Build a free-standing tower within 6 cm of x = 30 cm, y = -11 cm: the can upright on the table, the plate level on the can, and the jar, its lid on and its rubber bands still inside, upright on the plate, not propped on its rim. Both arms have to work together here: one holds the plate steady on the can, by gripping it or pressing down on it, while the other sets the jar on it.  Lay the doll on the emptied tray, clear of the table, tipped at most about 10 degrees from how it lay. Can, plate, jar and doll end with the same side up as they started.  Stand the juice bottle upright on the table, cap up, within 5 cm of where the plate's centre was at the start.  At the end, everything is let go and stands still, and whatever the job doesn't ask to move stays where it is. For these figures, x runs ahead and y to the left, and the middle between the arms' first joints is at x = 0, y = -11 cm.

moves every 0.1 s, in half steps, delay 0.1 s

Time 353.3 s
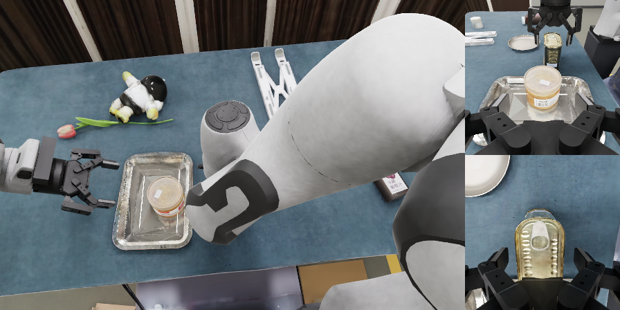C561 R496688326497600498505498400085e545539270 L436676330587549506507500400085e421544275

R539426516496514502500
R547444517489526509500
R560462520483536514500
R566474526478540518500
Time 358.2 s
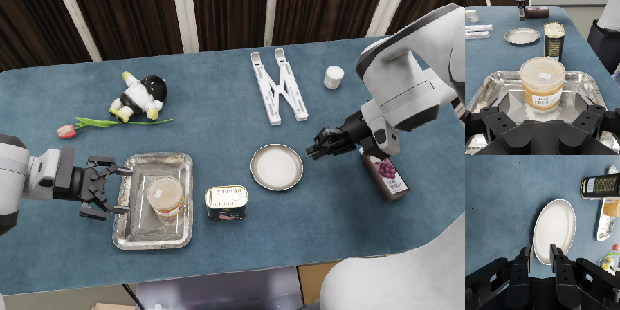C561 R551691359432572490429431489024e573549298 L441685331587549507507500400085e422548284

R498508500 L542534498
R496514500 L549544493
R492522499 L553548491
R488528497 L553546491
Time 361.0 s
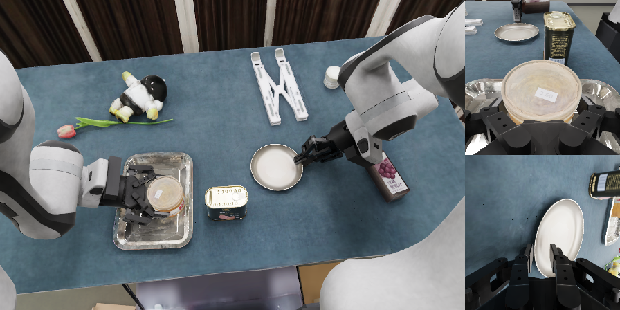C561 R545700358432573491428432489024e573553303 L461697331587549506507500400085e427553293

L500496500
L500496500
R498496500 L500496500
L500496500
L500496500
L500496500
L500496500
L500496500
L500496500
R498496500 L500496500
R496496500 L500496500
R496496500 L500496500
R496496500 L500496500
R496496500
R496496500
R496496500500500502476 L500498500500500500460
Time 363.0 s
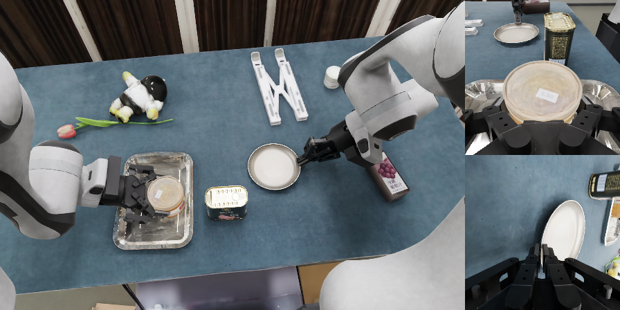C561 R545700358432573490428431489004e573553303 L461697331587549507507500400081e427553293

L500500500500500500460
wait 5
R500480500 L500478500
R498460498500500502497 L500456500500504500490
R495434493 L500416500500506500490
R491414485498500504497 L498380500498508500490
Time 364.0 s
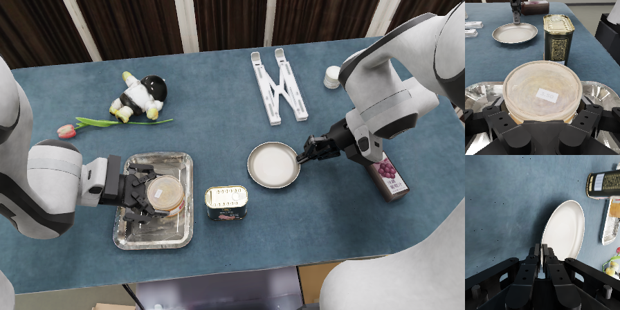C561 R544697358431572491429431488004e572551301 L461695331587549506506501400081e428551290

R483388470496498504497 L496358500498506500490
R476370457496498504497 L496348498498506502490
R466392440496496502497 L499376494
R457418428496496500497 L499408490
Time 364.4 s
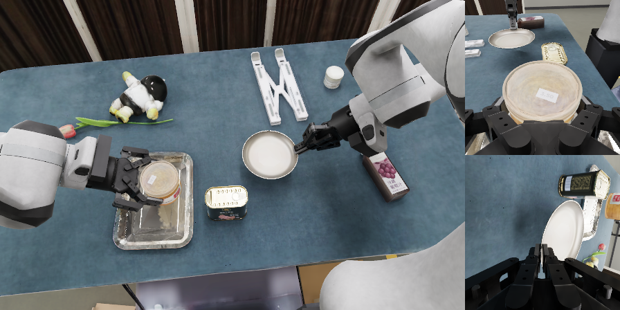C561 R539679357427568491433427487003e568544289 L461674332587549502501502400081e429542274

R446446418494496497497 L499438488498502502490
R458472438494498497497 L499468490
R453490441494500499497 L497486494
R449498441 L496496498
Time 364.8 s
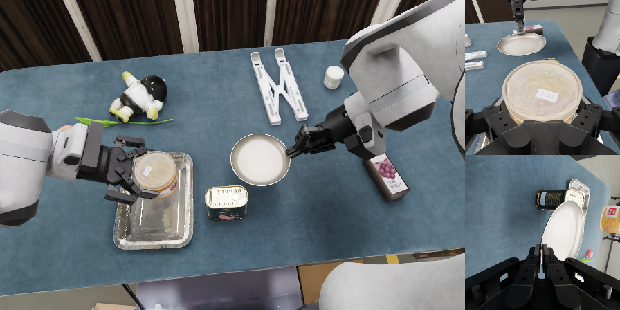C561 R532672347428568488434427485003e562539278 L461666331587550502500503400081e429539263

R440504434496500502497 L496498498494500499490
R453504447 L496498500494500499490
R457504450 L496498500
R464504458502500498497 L496498502
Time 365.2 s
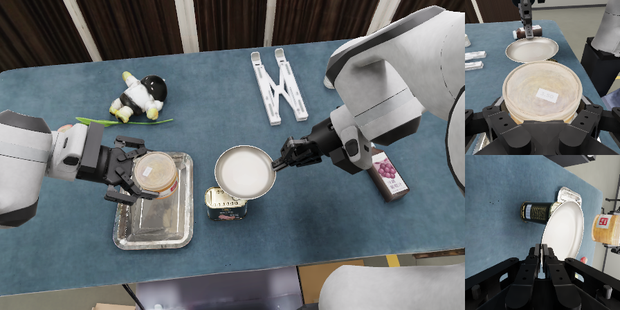C561 R523672339426565486436424488003e559538274 L461666331587550501500502400081e429538262

R468504461 L496498504
R471506463502498498497 L497498506
R479506470 L497498506
R488504481 L499498508
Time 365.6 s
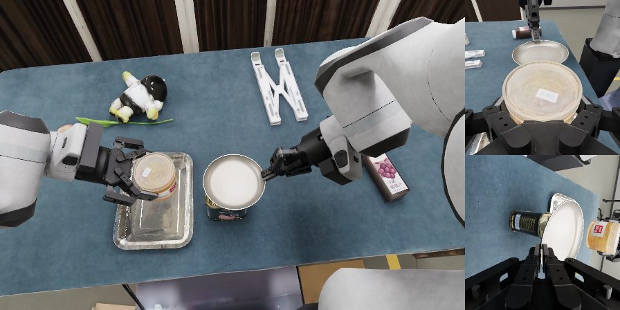C561 R517672333425564485437423488003e557537270 L461666330587550501501500400081e429538262

R491504487 L499500506
R493504489 L500500504
R491504487
R489506485
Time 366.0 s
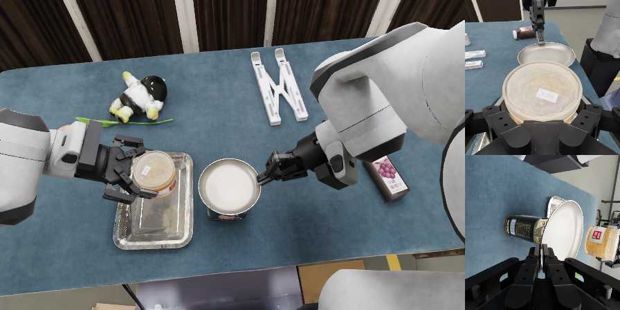C561 R515672331425564485437423488003e556537268 L461665331587550501501501400081e429538262

R489506485
R489506485
R495504489
R499504494
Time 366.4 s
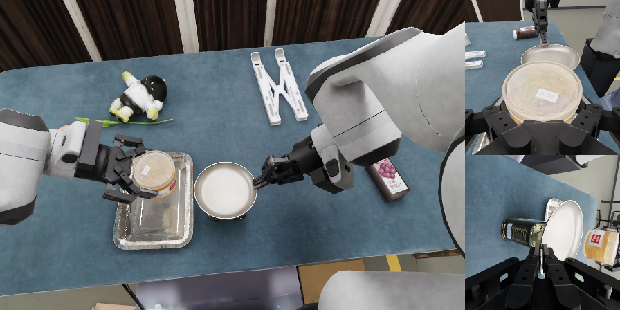C561 R513673329425564485437423488003e555537267 L461665331587550501501501400081e429538262

R502504498
R504504500
R504504500
R504504500
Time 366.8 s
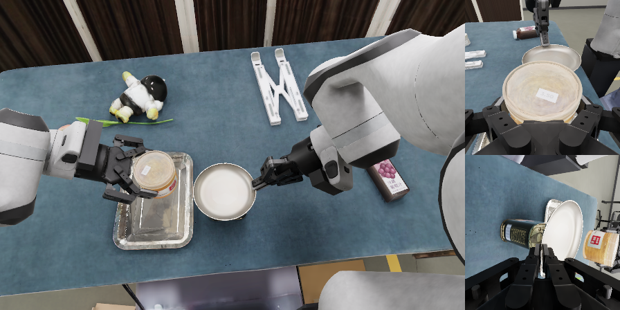C561 R513673329425564485437423488003e555537266 L461665331587550501501501400081e429538262

hold
hold
hold
hold
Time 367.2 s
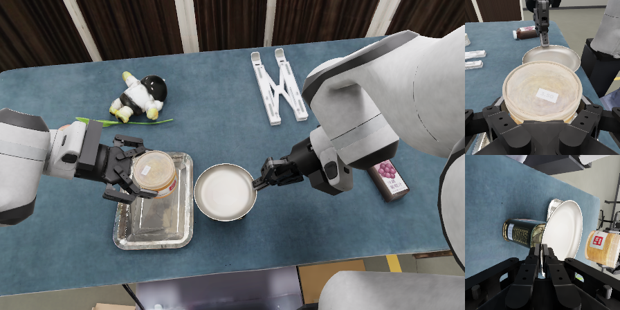C561 R513673329426566486436425487003e555537266 L461665331587550501501501400081e429538262

hold
hold
hold
R498512500502500502497 L518504498
R498524500504500502497 L539502494
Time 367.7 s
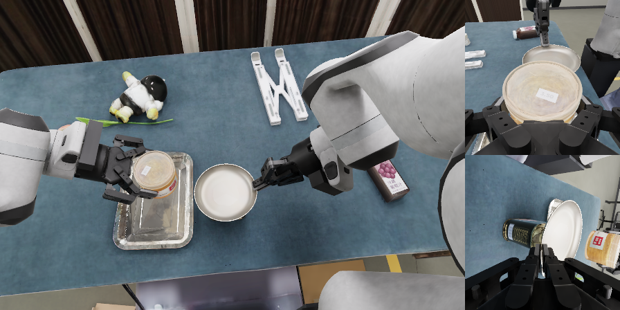C561 R513673329426566486436425486003e555537265 L461666331587550501500500400081e429538262

R498528498 L567502490500502500490
R498532498 L590502487
R496528500500498502497 L588502486
R494528501 L590504485502498502490
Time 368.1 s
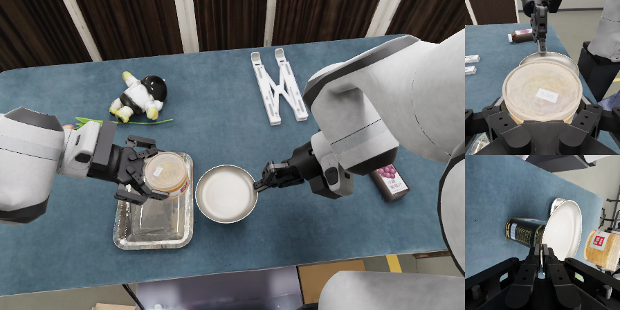C561 R514675328426566489436425484003e555537265 L469666330587548497497499400081e431538263

R494528503 L590500483
R494530503 L592498483502494502490
R494528503 L594496481502494502490
R492524503494498503497 L586496480504494504490
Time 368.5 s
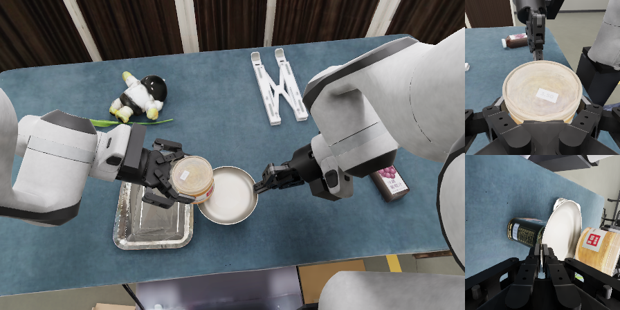C561 R514676328426566489435426483003e555537266 L483667328588548495495499400081e434538263

R492520503496498504497 L570496483504494504490
R491518505 L553504487504494504490
R491518507 L537510490504494504490
R493518505 L523512492504492504490
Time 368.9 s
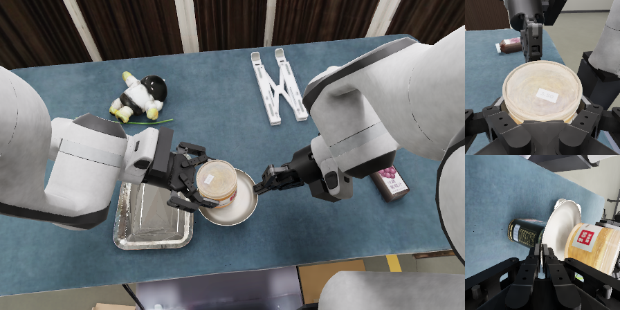C561 R514677328426566489436425483003e555537267 L494667326588548493493498400081e437539263

R493516507 L513520495504492502490
R493514507 L506526497504492502490
R495510506 L504530496504494502490
R498506504 L504530498504494502490
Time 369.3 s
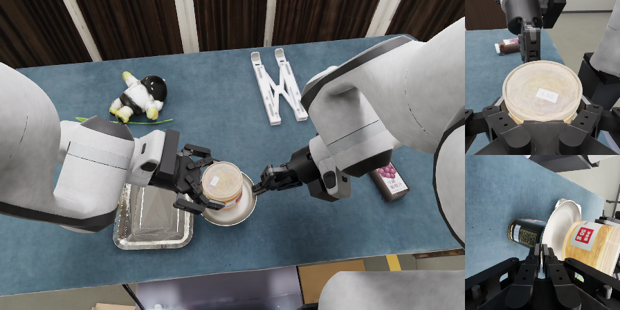C561 R513678328425566488436425483003e556538270 L497668325588548494494498400081e438539264

L504530498506494505490
R502502496 L504530500506494505490
R505502494 L504530502506496505490
R505502494 L504526502506496503490
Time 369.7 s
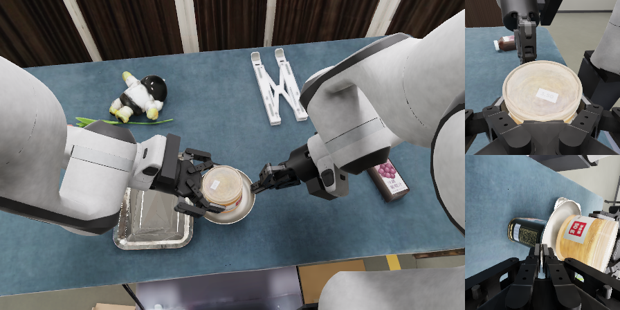C561 R513679329425565488437424484003e556538272 L497671324588548494495497400081e439539266

R505502494 L503522506506496503490
R505502494 L503516508506494503490
R505502494 L503512510506494503490
R505502494 L503510510508494503490
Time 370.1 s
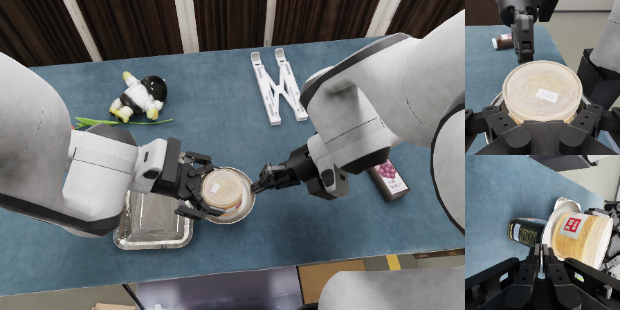C561 R513679329425565488437424484003e556538272 L497673324588548494495497400081e439540268

R505502494 L503508510508496503490
R505502494 L503508506506498503490
R503502494 L502506500
R503502494 L500504500
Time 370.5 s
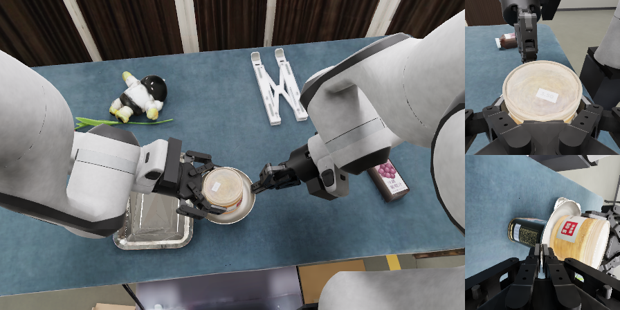C561 R513679329425565488437424484003e556538272 L497674325587549497496500400081e439540268

R503502494
R503502494
R503502494
R503502494
R503502494
R503502494 L498500500500498500514
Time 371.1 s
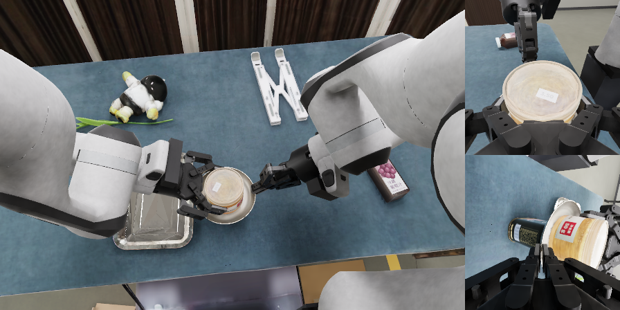C561 R513679329425565488437424484003e556538272 L497674325587549497496500400081e439540268

R503502494 L498500500500498500505
R503502494 L498500500500500500505
R503502494
R503500494500500498525 L486494497
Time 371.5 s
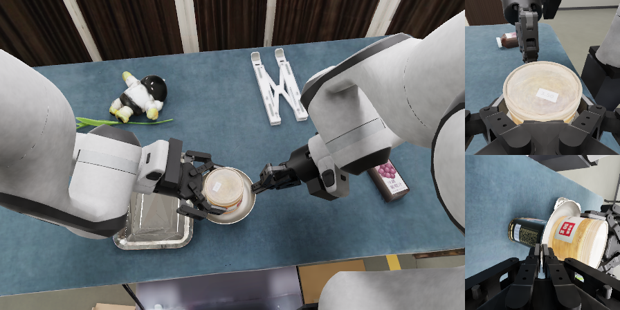C561 R513679329425565488437424484003e556538272 L497674325587549498497500400085e439540268

R502500496500500498525 L474486498
R502500496500500498525 L462478498
R500496500500500500511 L452470495
R497490508 L434454494
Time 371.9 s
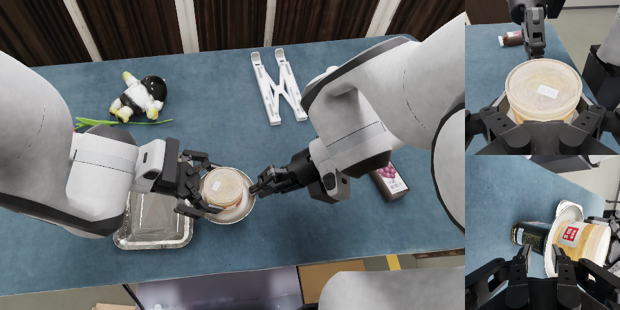C561 R514680327425565487436425485028e556538272 L495674326587550498498501400085e439540268

R497488510 L420438492
R497488510 L434438492
R503482510 L430436497496498500500
R511476511 L428436499
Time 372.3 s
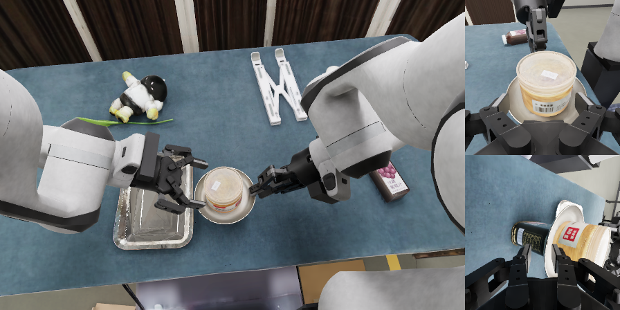C561 R514680328425566488436425485028e556538272 L485671328587549498497502400085e436539266

R515470508 L424438501
R530460505 L423448523493492511500
R540450504 L427460545490486521500
R542450502 L445470547488486523500
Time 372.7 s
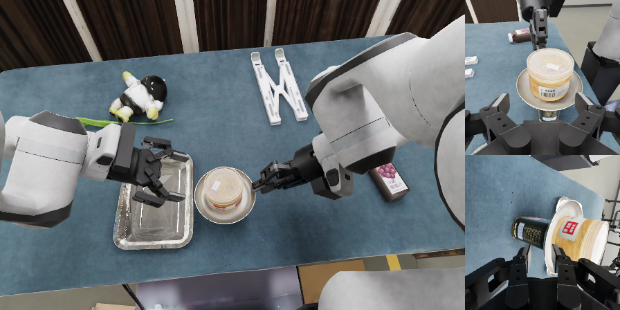C561 R516678330425565488437424483028e557538271 L474666331586552500500500400085e433538261

R549456509493498491500 L452480558487486527500
R555464511489494485500 L452488564487484531500
R553470515486494483500 L456494564487484531500
R558474522484492478500 L455496570487484531500
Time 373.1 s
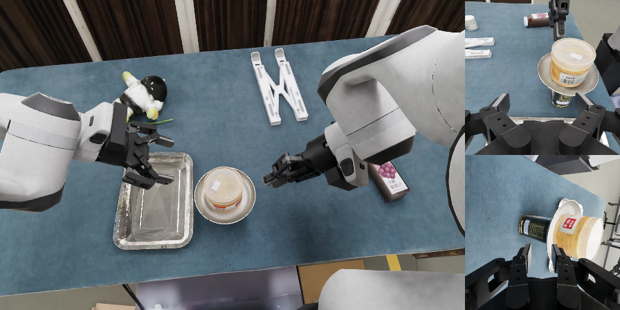C561 R522674332428568486434427483028e557537268 L467665341578562505510496401085e433538260

R568480527480492474500 L456502576485484531500
R568482527480492474500 L457506574485484529500
R573488531478492474540 L456512578485484531500
R577498532477490472540 L454518582483484531500
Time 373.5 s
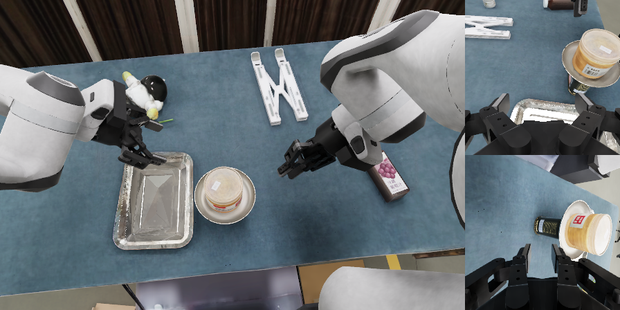C561 R532671337440577477425436483030e558537268 L460665352567574510521494403085e433538262

R575504531476490474540 L458520580483484529500
R579514534476490474540 L458520584485484531500
R583518536474490473529 L457520588485482533500
R581520534474492473516 L460518585485482531500
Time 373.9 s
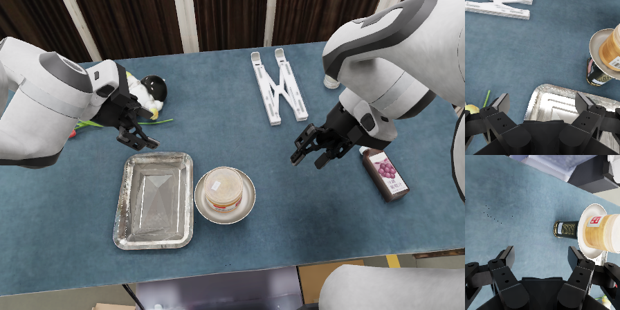C561 R544671341454583468417447482083e560538273 L453668364554583510531491405085e434540268

R583520536474492473500 L459516589485480529500
R585520536475490471500 L455518590487480531500
R579518534475490471500 L454516586487482529500
R581518536475492469500 L449518588487480531500
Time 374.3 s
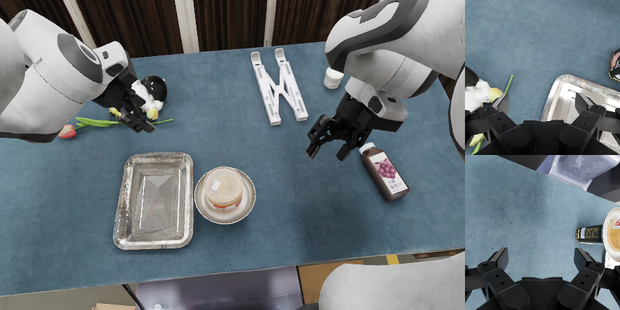C561 R554673345466585459412456482085e563540281 L449669374543590510540491409085e435542275

R583520536475492469500 L445520589487478531500
R579518536477492470500 L446518585487480531500
R581520536477492470500 L441520587489480531500
R583522538477490468500 L437522586489478533500
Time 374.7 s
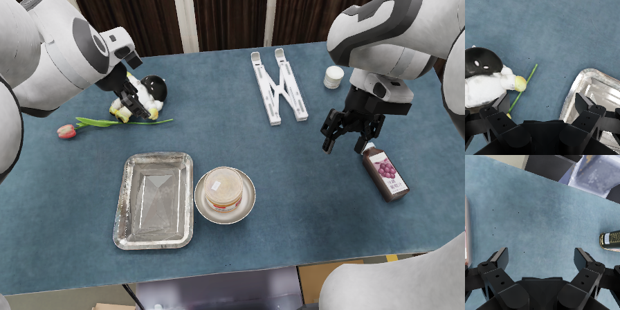C561 R565675350481584450408467480085e566544290 L442672385529595508549492413085e436546283

R575522535479490468500 L438520580489478531500
R579526540477490466500 L436520578487478531500
R579526540477490464500 L439520572487480529500
R575524537479492466500 L442516563487482527500
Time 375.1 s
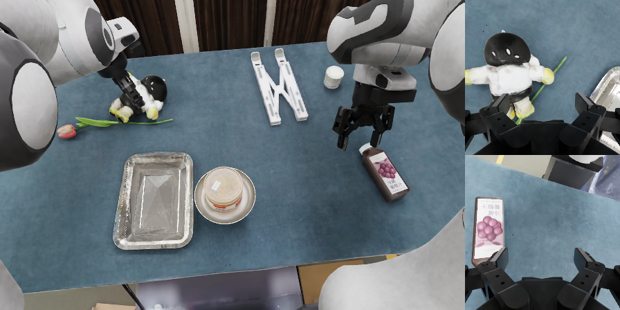C561 R578678355498581441405480475085e569550300 L434676396513599505559496419085e438553293

R567524535481492470500 L449512551490486523500
R559522530485494472500 L458506538492488519500
R552518525486496475500 L465500529492490515500
R544512522488496477500 L468496521493490513500
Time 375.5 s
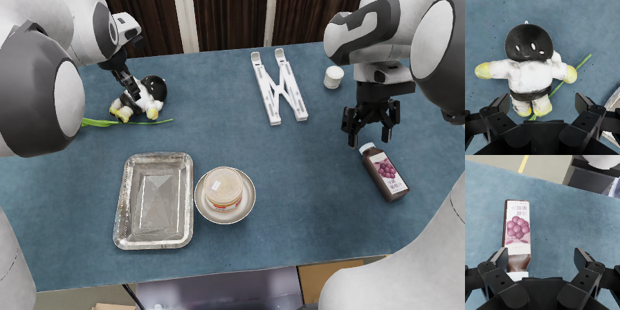C561 R585682358508577437405488472085e569555307 L430679402506600503562499422085e439557298

R536508518490498481500 L470494517495492514500
R527502515492498483500 L473492511495492512500
R525502512493500485500 L477492508495494510500
R527502511493500485500 L480490504495494508500
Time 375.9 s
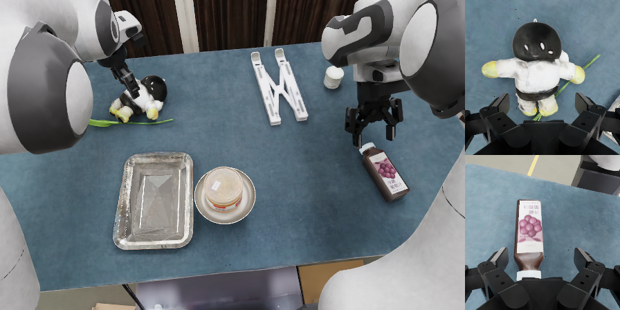C561 R589683360514574434405492471085e569559311 L429680404504600502564499423085e440559300

R529502511494498483500 L480490504495494508500
R529504511494498483500 L480490502495494508500
R527504511494498483500 L480490502495494508500
R521502510493500487500 L484490502497496506500
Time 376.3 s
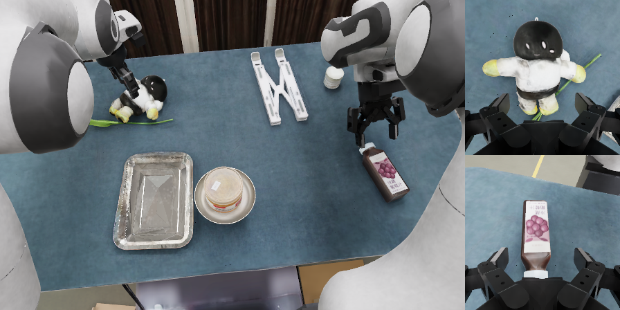C561 R591684361517572433405494469085e569560313 L428679404503600501564499424085e440559301

R515500508495502487500 L490494503
R513498507495502489500 L496498502
R514496505497502490500
R514496503497502490500
